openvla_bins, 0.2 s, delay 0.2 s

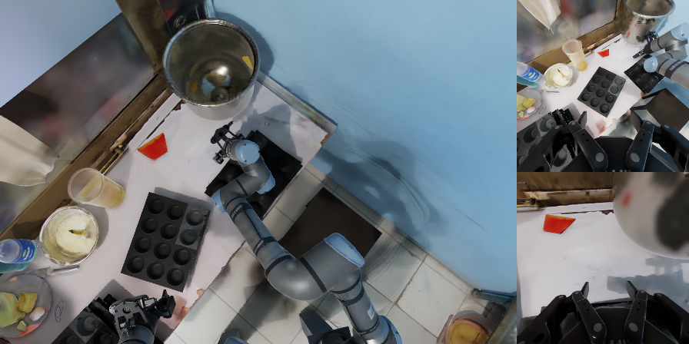R -140 -100 1470, -35 -11 93, 67 -72 16, 78. L -301 345 1005, -11 -25 96, 97 -23 5, 88. Camera 1478, 0 -22 -98

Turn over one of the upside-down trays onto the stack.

128 130 136 128 128 128 203 128 128 128 128 128 128 255
